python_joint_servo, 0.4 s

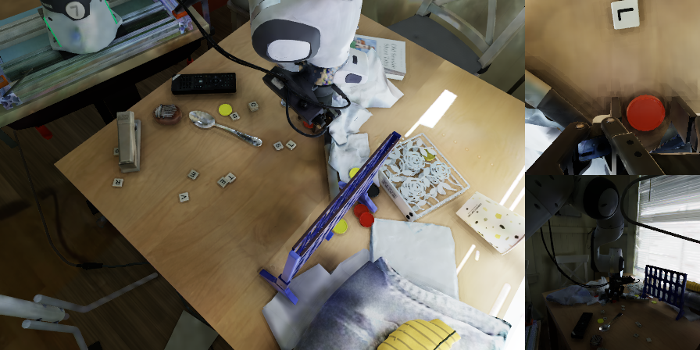R joints -1 46 32 -110 -41 145 -36, 517 318 13, 0 0 -100, -100 -8 0, 47. Camera 844 -68 676, -37 28 -89, 58 81 2
arm.servo_j([-0.014, 0.795, 0.557, -1.918, -0.718, 2.525, -0.629])
arm.gripper.move(0.047)

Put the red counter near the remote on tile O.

arm.servo_j([-0.017, 0.786, 0.558, -1.928, -0.717, 2.525, -0.629])
arm.gripper.move(0.046)
